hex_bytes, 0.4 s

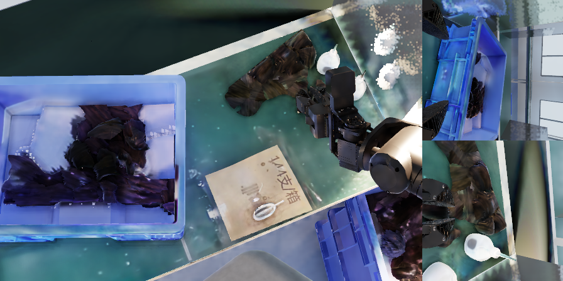R 216 1077 485, -18 66 73, 97 1 23, 18. L -260 911 29, -24 29 93, 96 -3 26, 92. Camera 1101, 0 95 32, 100 0 0

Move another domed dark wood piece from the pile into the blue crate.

88880E74A77C786884604800800800800800800000
